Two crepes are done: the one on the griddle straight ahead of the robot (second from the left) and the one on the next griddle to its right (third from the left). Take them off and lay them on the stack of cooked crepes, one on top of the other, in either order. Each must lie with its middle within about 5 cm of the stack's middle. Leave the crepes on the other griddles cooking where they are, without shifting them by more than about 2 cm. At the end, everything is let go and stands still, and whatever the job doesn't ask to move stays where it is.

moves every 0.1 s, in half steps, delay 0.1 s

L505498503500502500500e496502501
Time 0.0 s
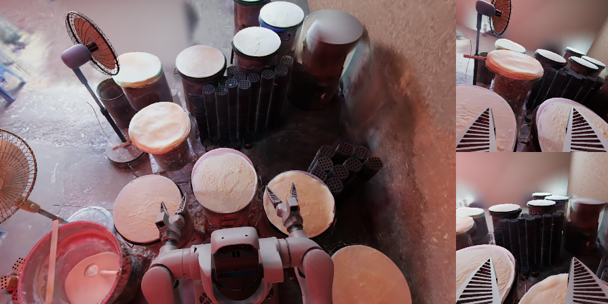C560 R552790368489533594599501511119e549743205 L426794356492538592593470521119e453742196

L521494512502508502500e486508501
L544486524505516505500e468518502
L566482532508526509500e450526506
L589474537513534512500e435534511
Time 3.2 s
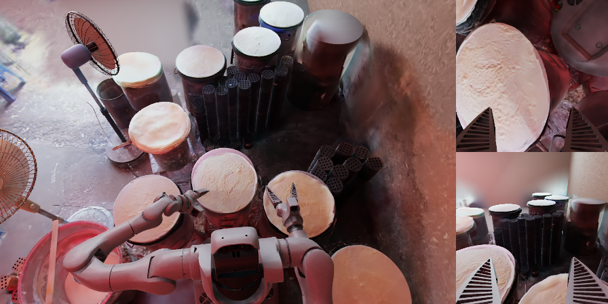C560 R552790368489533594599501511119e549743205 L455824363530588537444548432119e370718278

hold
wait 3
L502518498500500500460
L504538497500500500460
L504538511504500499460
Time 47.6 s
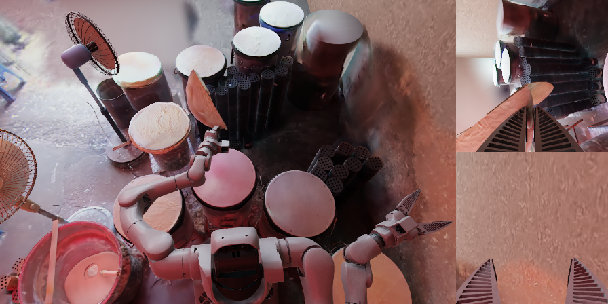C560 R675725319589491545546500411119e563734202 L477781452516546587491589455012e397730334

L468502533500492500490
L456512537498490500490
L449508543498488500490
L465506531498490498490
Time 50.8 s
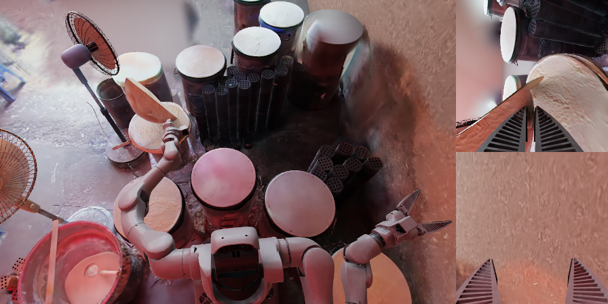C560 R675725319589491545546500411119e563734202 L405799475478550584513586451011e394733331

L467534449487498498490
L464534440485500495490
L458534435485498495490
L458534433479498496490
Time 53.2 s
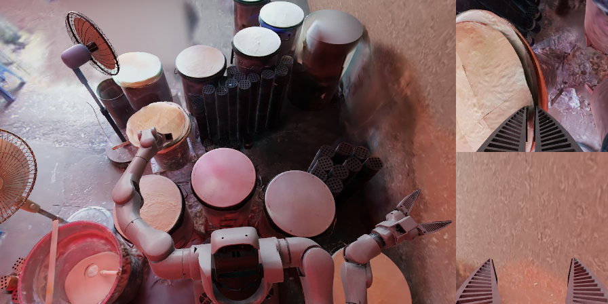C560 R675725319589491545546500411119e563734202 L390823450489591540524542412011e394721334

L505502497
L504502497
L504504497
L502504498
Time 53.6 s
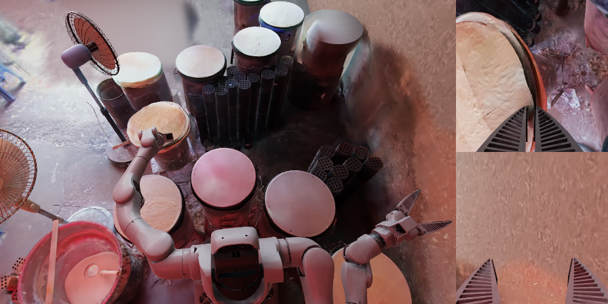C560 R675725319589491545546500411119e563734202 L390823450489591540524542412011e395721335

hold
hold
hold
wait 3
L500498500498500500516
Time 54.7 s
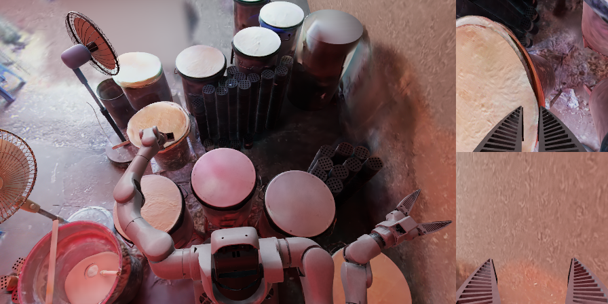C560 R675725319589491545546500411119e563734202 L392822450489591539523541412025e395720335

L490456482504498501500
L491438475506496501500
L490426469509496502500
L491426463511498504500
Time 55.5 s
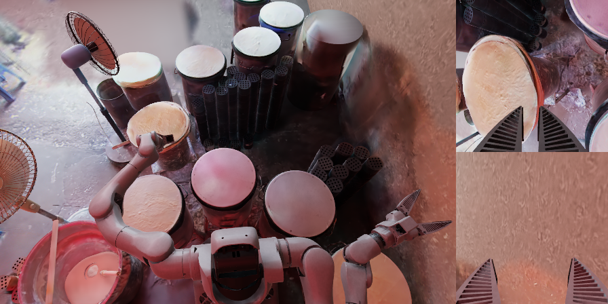C560 R675725319589491545546500411119e563734202 L397799437487586550521552417025e379713318

L501438433517496505500
L498460441511496504500
L496472452509498502500
L493484475
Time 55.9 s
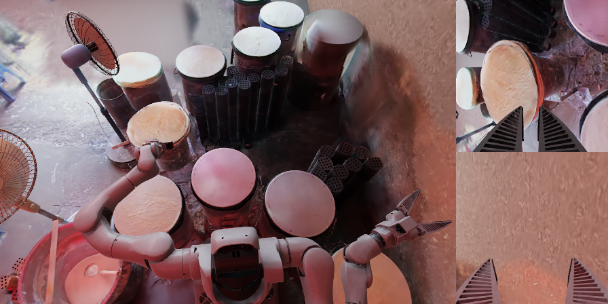C560 R675725319589491545546500411119e563734202 L399787425485579559519561423025e373709306

L487500486
L489502496
L493500497
L493500497
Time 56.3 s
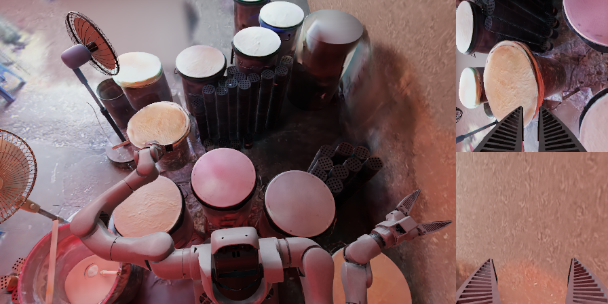C560 R675725319589491545546500411119e563734202 L399786423484578560519562424025e372708303

L493500497
L493502497
L496500499
hold
hold
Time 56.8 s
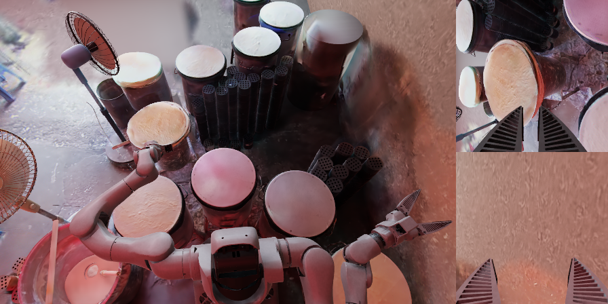C560 R675725319589491545546500411119e563734202 L398786423484578560520562424025e372708303

hold
hold
hold
hold
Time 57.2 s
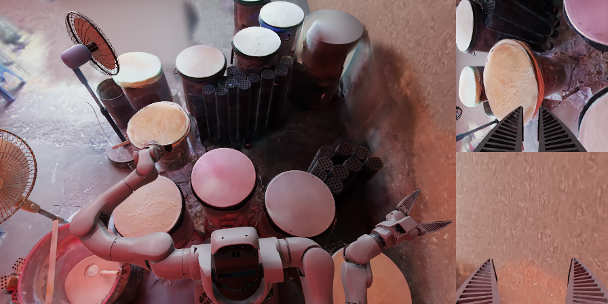C560 R675725319589491545546500411119e563734202 L398786423484578560520562424025e372708303

hold
hold
hold
hold
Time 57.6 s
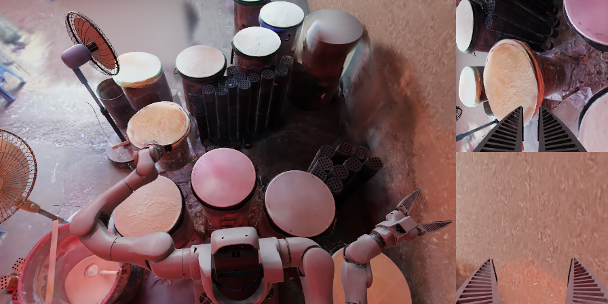C560 R675725319589491545546500411119e563734202 L398786423484578560520562424025e372708303

hold
hold
hold
hold
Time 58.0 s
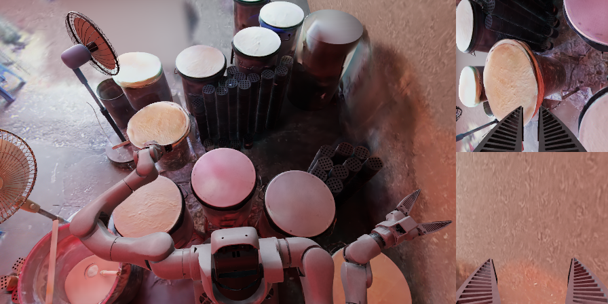C560 R675725319589491545546500411119e563734202 L398786423484578560520562424025e372708303

done
